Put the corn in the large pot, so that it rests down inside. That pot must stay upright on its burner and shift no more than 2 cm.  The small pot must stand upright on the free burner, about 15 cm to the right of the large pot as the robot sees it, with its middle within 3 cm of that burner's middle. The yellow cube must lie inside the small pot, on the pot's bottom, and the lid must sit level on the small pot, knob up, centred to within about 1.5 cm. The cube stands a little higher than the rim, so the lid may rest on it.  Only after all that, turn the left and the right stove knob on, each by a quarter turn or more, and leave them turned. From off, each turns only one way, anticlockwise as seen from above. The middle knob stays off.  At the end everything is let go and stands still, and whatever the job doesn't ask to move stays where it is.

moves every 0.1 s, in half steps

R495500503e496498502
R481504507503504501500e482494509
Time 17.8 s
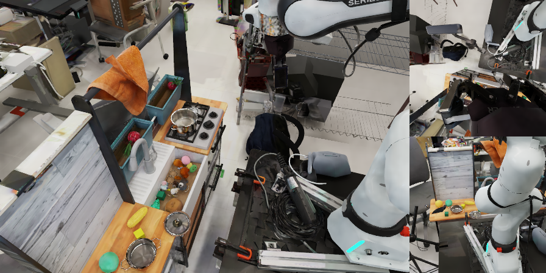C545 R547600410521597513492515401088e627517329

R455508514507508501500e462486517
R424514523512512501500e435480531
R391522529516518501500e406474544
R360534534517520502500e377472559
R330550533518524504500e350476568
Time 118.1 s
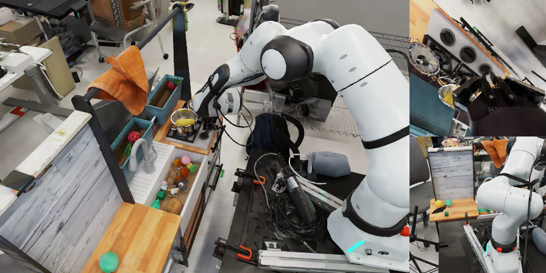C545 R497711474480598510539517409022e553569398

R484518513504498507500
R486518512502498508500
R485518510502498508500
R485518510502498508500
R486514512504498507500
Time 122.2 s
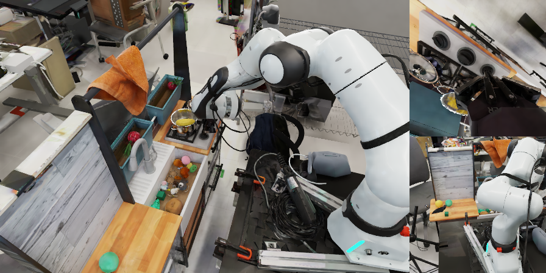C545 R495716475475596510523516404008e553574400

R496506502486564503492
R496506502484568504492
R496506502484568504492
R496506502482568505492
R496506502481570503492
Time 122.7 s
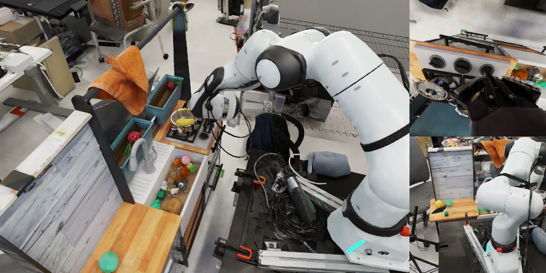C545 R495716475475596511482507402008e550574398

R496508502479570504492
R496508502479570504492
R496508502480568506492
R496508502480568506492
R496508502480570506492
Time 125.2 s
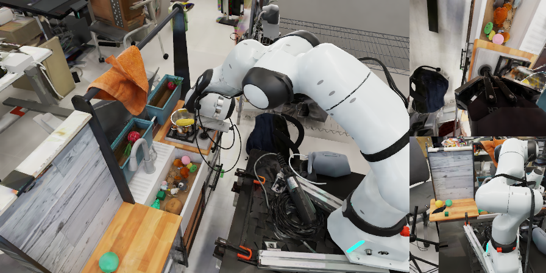C545 R495716475476597510403475508008e541576389

R498508505
R498508505
R498508505
R498508505
R498508505
R502506504
R503504501
R503504501
R503504501
R503504501499502498514
R503504501
R503504501
R504502500499502498495
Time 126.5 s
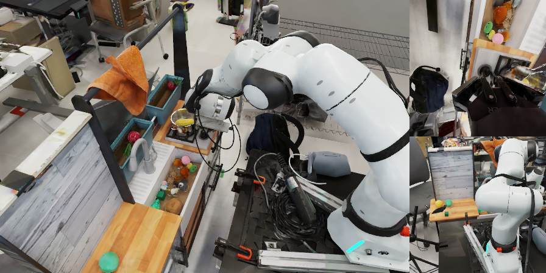C545 R494716475476596511404475508021e541577389

R505502497499502498490
R503502496499502498493
R500502496
R500502496
R500502496
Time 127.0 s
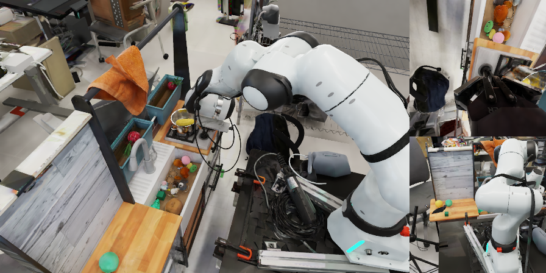C545 R495716476477597511403476509012e541577389

R500502496
R502502495
R503502496
R503502496
R503498496
R504494495
R507490492498498501509
R511484490498498501509
R515474486498498501507
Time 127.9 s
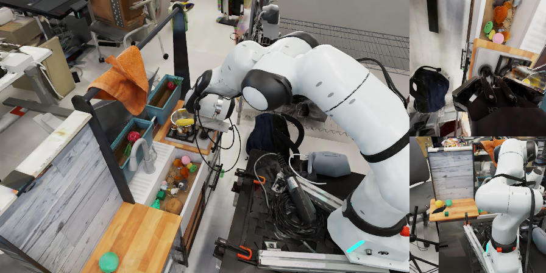C545 R495716475477597511403476509021e541577389

R519464484
R524456490504484498500
R526448498507468496500
R526446507511456495500
R527448513512450494500
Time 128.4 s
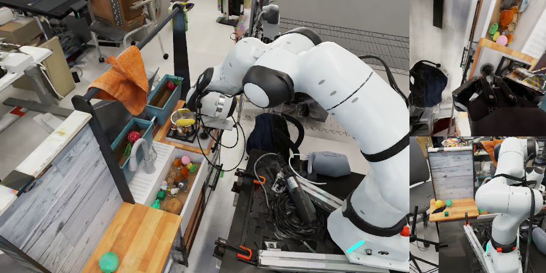C545 R497714475478597511403478496021e541574389

R527454518512446494500
R525460523512444494500
R524464526511442495500
R519466528511440495500
R512468532512440496500
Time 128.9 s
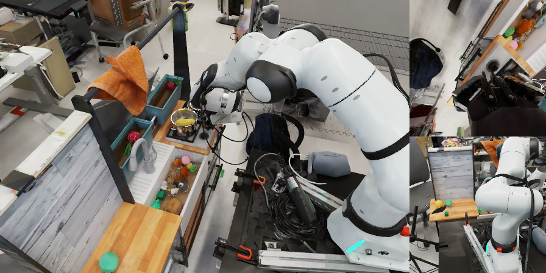C545 R502712480480597511408485464021e544573391

R505470536512440496500
R503472537513440498500
R502474539513440498500
R503478541514438497500
R502480544513438495500
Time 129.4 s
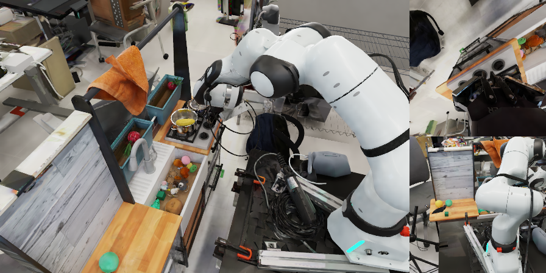C545 R504710485480598510426492433021e547573394

R503482546513438495500
R502484548514440497500
R502486548514440497500
R503488550516440496500
R501488551516438496500
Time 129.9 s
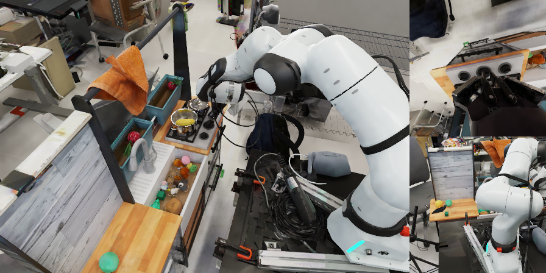C545 R505709490481598511453501412021e550575398

R500488552516438496500
R500486552514438497500
R502486553514440497500
R502484553516440496500
R501484554516440496500
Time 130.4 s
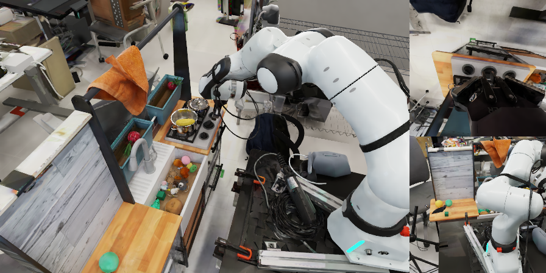C545 R507710496482598511487509401021e554578402

R501484554516440496500
R499484555516440496500
R501484555517440498500
R501484555515438499500
R501484555515440499500
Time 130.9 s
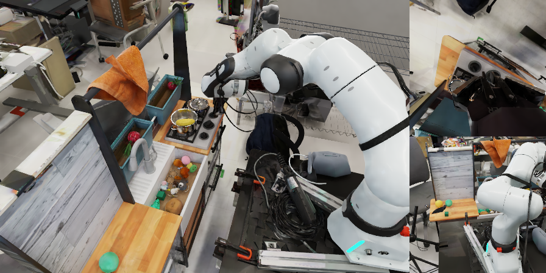C545 R509710502482598512522516404021e557582405

R501482555516440496500
R500484556517442498500
R495486556517442498500
R489494553515450499500
R485500550512460501500
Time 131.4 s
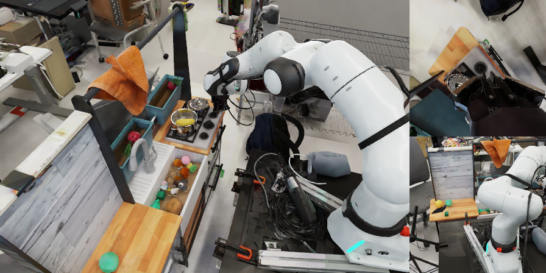C545 R510711508482598512552520417021e561587408

R483500545510470502500
R483500540508480503500
R484500535508486503500
R488496533506490504500
R489494531506492504500
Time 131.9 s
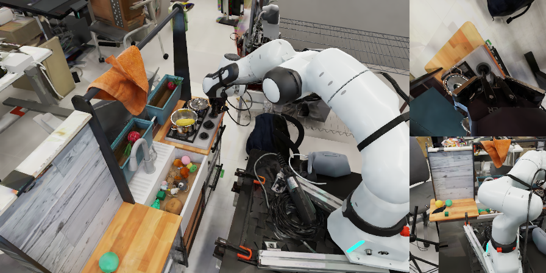C545 R508715510482598512559521422021e561594408

R490492530506492504500
R494494528506494504500
R496498527506494504500
R498498526506494504500
R499498525506496504500
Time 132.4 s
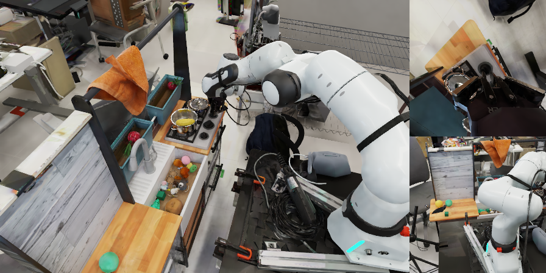C545 R506715510481598512560521422021e561596408

R499500525506496504500
R501500524506496504500
R501500524506496504500
R501500524506496504500
R502500521506496504500
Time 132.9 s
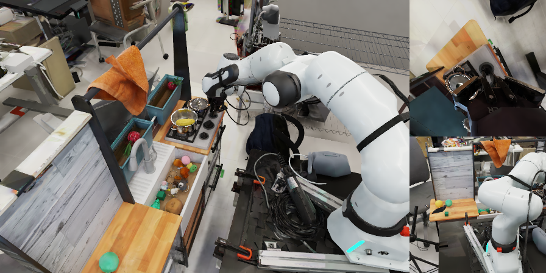C545 R506715511481597512560522423021e562597409

R504498516505498502500
R505494513
R500492509
R499492507
R499492507
R499492507
R499492507
R499492507
R499492507
R499492507
R499492507
R499492507
R499496507
R499500507
R499502507
R499504507
R499506507503500501495
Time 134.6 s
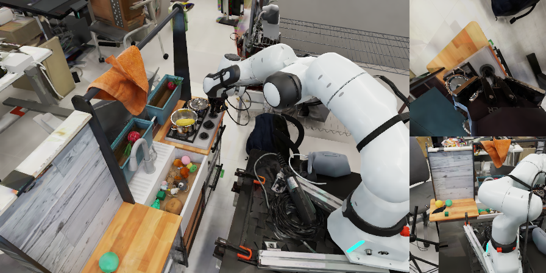C545 R507716512480597513561522424021e563599409

R499506507503500501495
R498506505503500501479
R499502498503500501484
R498502496502498499486
R500500500500500500491
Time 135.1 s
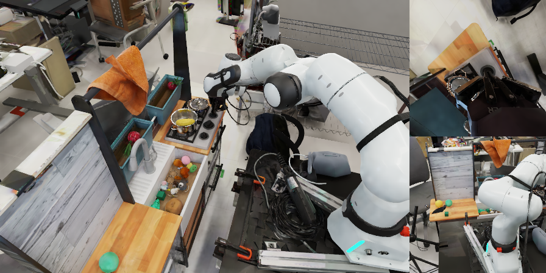C545 R507716513480597513560523424009e563599409

R500500500500500500491
R500500500500500500491
hold
R498502501500506500491
R497504499501510502491
R497504499497524504491
R497504499494538505491
R497504499490554507491
R497504499489566510491
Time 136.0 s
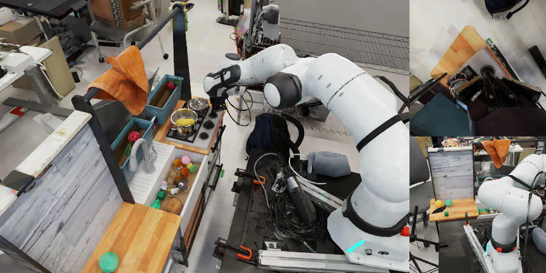C545 R507716513479597513546521414009e563599409

R497504499488572511491
R497504499487576509491
R497504499487578509491
R496504500488578508492
R496504500488578508492
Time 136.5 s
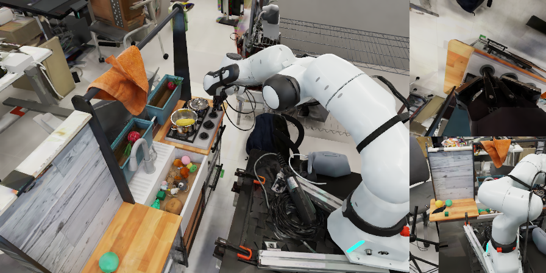C545 R507716513479597512503513401008e562599408

R496504500488578508492
R496504500488580508492
R496504500488580508492
R496504500488580508492
R496504500488580511492
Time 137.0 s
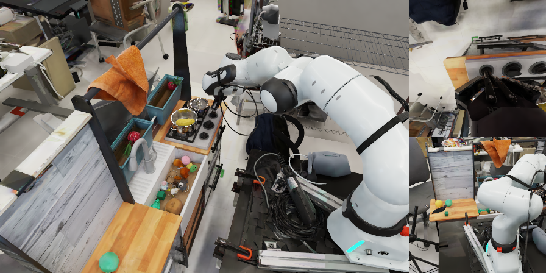C545 R507716513480597512458502409008e560599407

R496504500488580511492
R496504500488580511492
R496504500489580510492
R496504500488580508492
R495504503490572507492
